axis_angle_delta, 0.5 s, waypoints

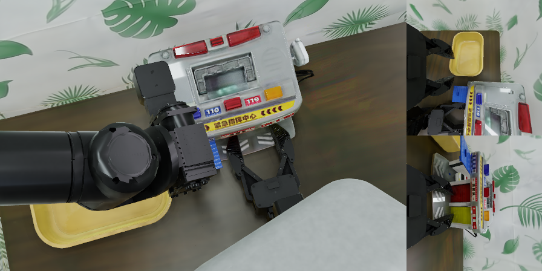R 338 -95 33, 98 -3 -21, -3 -100 0, 61. L 277 100 152, 3 23 -97, 0 -97 -23, 55. Camera 165 51 1013, 18 -6 -98, -29 -96 0

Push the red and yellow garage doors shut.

right position: -2.7 0.3 0.5; rotation: 0.32 -0.95 0.00 0.1; gripper: 6.2
left position: 0.0 0.0 0.0; rotation: 0.89 -0.34 0.29 0.1; gripper: 5.6
